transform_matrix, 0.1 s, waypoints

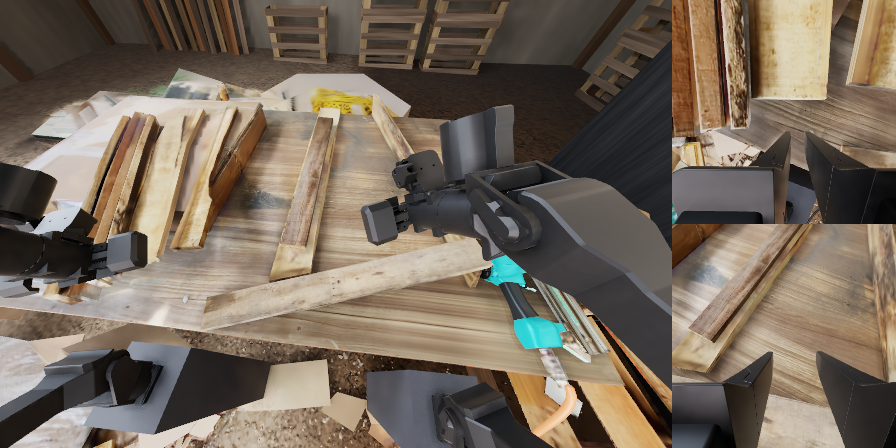R 316 -181 229, 63 31 -72, 44 -90 0, 35. L 178 346 158, 28 10 -96, 36 -93 1, 11. Camera 49 -88 536, 58 5 -81, 9 -100 0
right matrix: 0.645 0.440 0.625 0.316 0.317 -0.898 0.305 -0.181 0.696 0.001 -0.718 0.229; gripper: 0.035
left matrix: 0.890 0.362 0.277 0.178 0.350 -0.932 0.096 0.346 0.293 0.011 -0.956 0.158; gripper: 0.011

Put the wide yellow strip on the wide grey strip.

right matrix: 0.647 0.438 0.624 0.316 0.316 -0.899 0.303 -0.181 0.694 0.001 -0.720 0.228
left matrix: 0.892 0.364 0.268 0.183 0.350 -0.931 0.101 0.347 0.287 0.004 -0.958 0.118; gripper: 0.015
